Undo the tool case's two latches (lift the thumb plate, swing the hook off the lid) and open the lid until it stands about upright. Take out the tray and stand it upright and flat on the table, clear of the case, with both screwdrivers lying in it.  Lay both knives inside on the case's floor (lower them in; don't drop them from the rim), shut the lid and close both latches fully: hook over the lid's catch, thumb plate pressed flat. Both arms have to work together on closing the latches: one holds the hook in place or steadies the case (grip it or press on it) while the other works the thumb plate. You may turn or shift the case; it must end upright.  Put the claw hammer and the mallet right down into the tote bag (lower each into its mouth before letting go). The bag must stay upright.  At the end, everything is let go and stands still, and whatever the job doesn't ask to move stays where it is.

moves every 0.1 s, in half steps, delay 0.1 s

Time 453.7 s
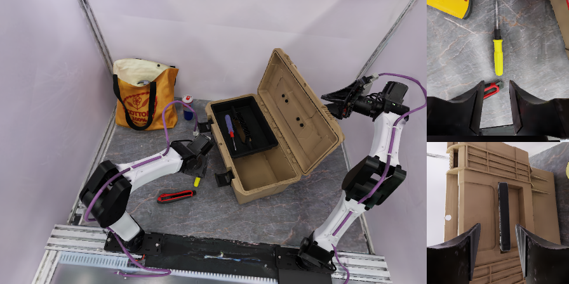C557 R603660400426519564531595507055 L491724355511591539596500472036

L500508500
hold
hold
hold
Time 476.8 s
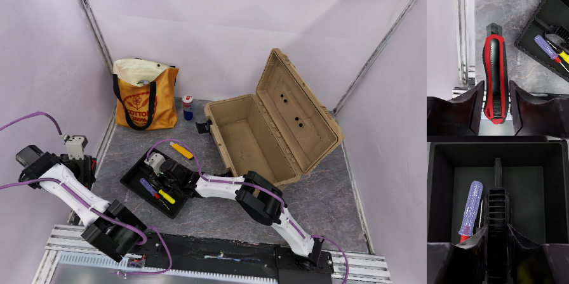C557 R450735352430558543554501584026 L400697336503583556600498497036

hold
R500496498
R498496496
R498496496
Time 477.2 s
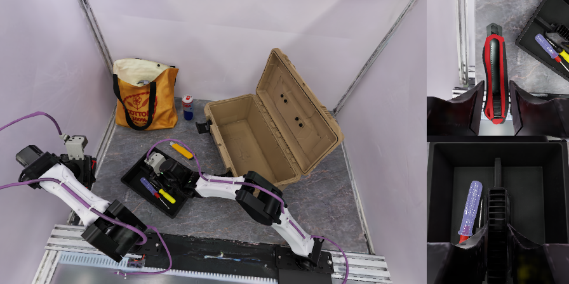C557 R451735353432558545555500584026 L400697336503583556600498497036

R498498496
R498498496
R498498494
R498498496498498502530
R498498496498498502530
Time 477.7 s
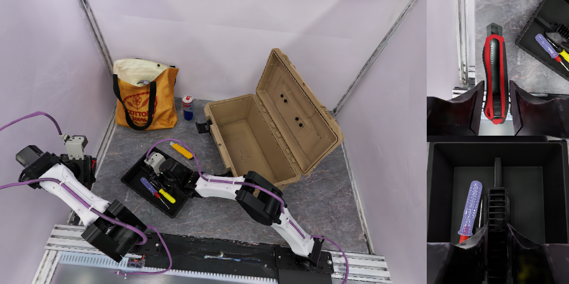C557 R451735353432558545555500584026 L400697336503583556600498497036

R498498496498498502528
R496498494
R496498494
R496498496
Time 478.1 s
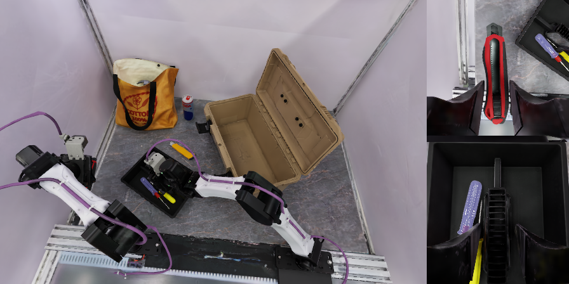C557 R451735353432558545554499584054 L400697336503583556600498497036

R496498496
R496498496
R496498496
R498498496
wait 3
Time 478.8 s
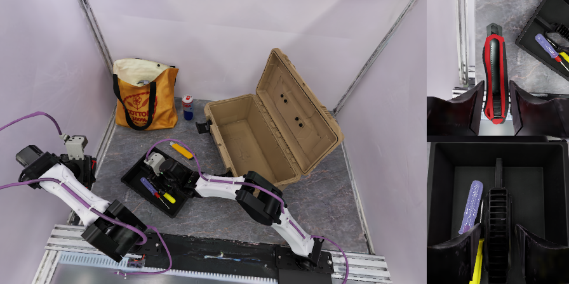C557 R451735352431558544554500584054 L400697336503583556600498497036

hold
hold
R500468500
R500438500
R510388505
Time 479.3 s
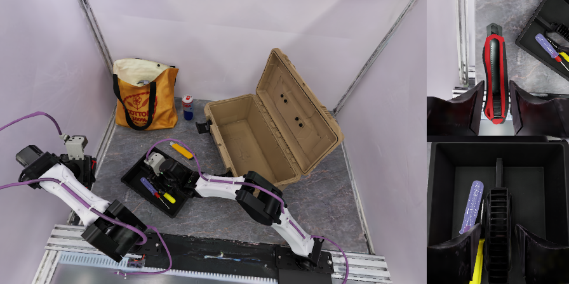C557 R450735352432559544554500584054 L400697336503583555600498497036

R521342510498502500500
R554322526496502502500
R590326541490504503500
R627360552486506501500
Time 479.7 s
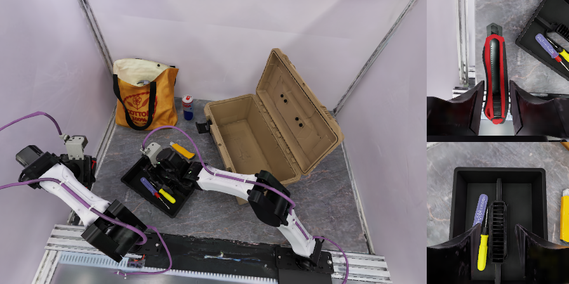C557 R453710355429555543554503584054 L400697336503583555600498497036

R643392553482506497500
R642410543480504498500 L527490512496506496490
R637418529478502500500 L552480528491512493490
R634416522480502504500 L592462545485520491490
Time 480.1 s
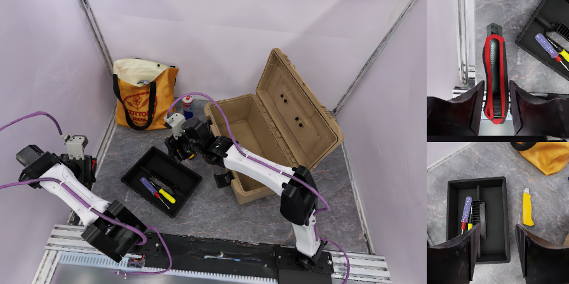C557 R473690366430555545559510580054 L402696337505584554600498494036

R632406522483504509500 L617448555481524491490
R632396526487506513500 L632444552481522493490
R628390526491506517500 L634444544482518497490
R626390526495508516500 L636446539486512501490
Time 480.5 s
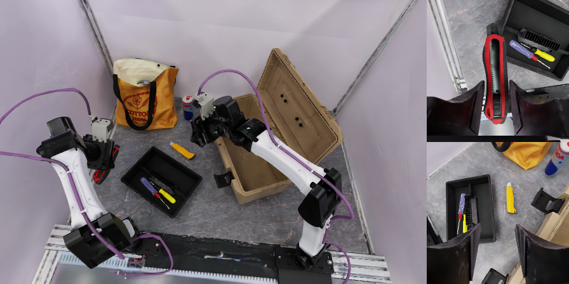C557 R494673374429552547563518576054 L423687348517587546596496472036

R626396524497508516500 L634442542490508505490
R626402522499508516500 L636442545496502502490
R628404522503508516500 L634442550502498502490
R628406520507510515500 L635448554506490498490
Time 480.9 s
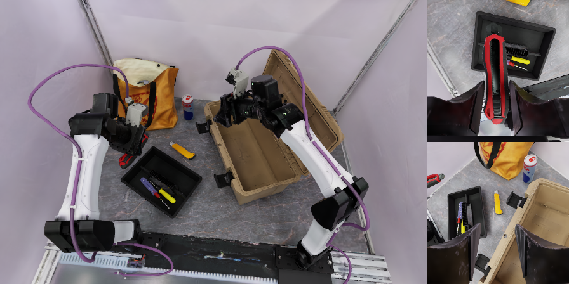C557 R515655381428543555567523570054 L447677356522588542591497459036

R628404520511510513500 L637450559509486493490
R628408518515510513500 L639452563511480491490
R628410518515512511500 L642454571515474489490
R618428515513512509500 L646454577521468486490
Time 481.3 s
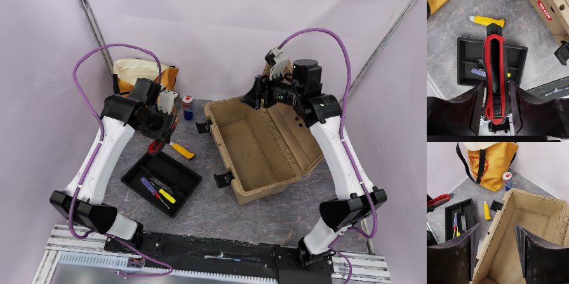C557 R536639388431532566573523565054 L471671364525587544590495458036

R605438512511510509500 L649456579527464486490
R593456511505510510500 L649452581537454487490
R587466511501510510500 L647446583547446488490
R587470513495512514500 L635442580557438489490
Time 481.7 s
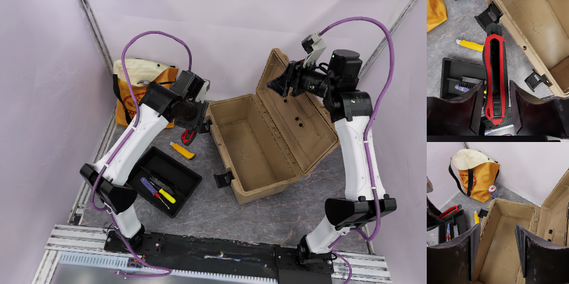C557 R554628391437522574577522560054 L497667373522581555594497467036

R588480521491514519500 L618438575565432489490
R593498529482516524500 L610466572565430487490
R595518539474516528500 L610492574563430485490
R598532542468516533500 L598542574547442484490
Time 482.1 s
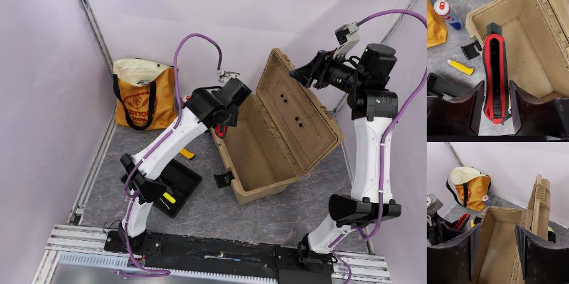C557 R569619393443516581581528552054 L520665381509564577599500489036

R597540538465516535500 L591576579531454484490
R595552533461514539500 L570604573515468483490
R593556529459512541500 L562612571505476482490
R588572523455508544500 L553620564496484480490
